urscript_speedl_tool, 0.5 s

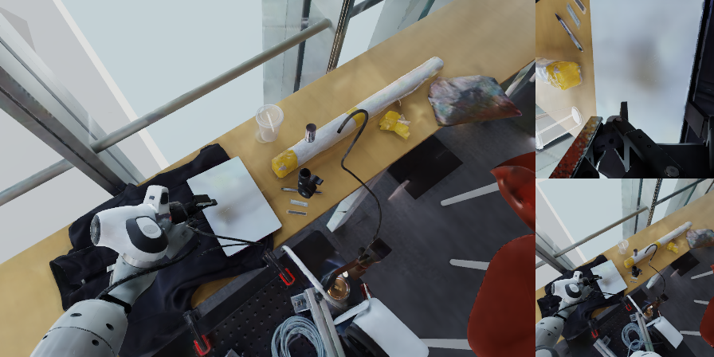R -185 909 312, 59 71 38, -60 70 -38, 65. Camera 967, 0 91 42, 100 0 0

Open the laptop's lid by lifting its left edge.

speedl(in_tool([0.000, -0.001, 0.000, 0.00, 0.00, 0.00]), a=5)
rq_move(68)
